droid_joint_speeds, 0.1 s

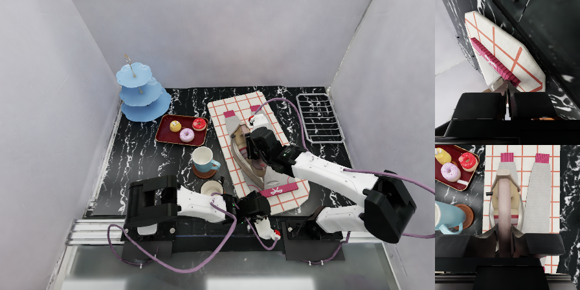R joints 45 78 48 -11 21 18, 295 -85 128, 75 24 -61, 30 -96 -1, 26. L joints -84 104 52 4 -16 73, 119 -112 43, 34 -61 -71, -35 62 -70, 0. Camera -124 33 850, 51 2 -86, 0 -100 -3

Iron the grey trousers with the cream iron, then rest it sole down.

[0.00, 0.03, 0.04, -0.01, 0.01, 0.00, 1.00, 0.00, -0.01, -0.01, 0.00, 0.00, 0.00, 1.00]
